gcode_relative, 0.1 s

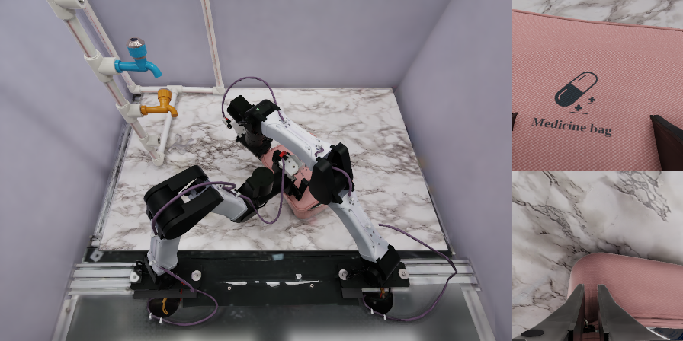R 386 24 72, 22 8 -97, 73 -67 12, 10. L 298 -106 111, 58 -81 -7, -81 -58 0, 89. Camera -110 44 852, 49 -1 -87, -1 -100 0

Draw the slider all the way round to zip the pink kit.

T1 G91 G1 X0.4 Y0.0 Z0.1 A0.0 B0.0 C0.0 S8.5
